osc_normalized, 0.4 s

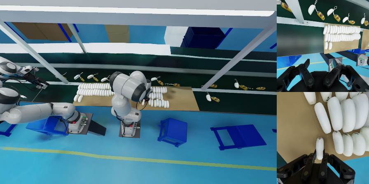R 253 -444 30, -17 5 -98, -25 -97 -1, 27. L 250 579 305, 0 -31 -95, 0 -95 31, 90. Camera -237 -406 1084, 51 3 -86, 6 -100 0

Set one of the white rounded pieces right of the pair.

[0.037, 0.093, 0.296, -0.005, 0.004, 0.023, 1.00, 0.000, 0.000, 0.000, 0.000, 0.000, 0.000, -1.00]
